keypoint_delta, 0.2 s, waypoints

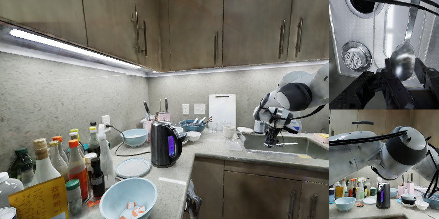R 739 420 913, 2 96 29, -27 29 -92, 39. Camera 426, -1 15 99, 100 4 0

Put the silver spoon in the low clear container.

R495545528492511463513488535
